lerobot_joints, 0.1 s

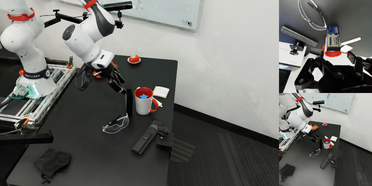R joints 1 -4 -10 -150 79 165 -104, 494 -96 160, 54 18 -82, -33 94 0, 77. Camera 725 -924 819, -15 76 -63, 98 19 0
{"j1.pos": 0.6, "j2.pos": -4.0, "j3.pos": -10.2, "j4.pos": -149.9, "j5.pos": 79.4, "j6.pos": 165.2, "j7.pos": -103.9, "grip.pos": 88}

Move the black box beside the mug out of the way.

{"j1.pos": 0.1, "j2.pos": -2.4, "j3.pos": -12.9, "j4.pos": -149.2, "j5.pos": 105.3, "j6.pos": 158.9, "j7.pos": -131.2, "grip.pos": 87}
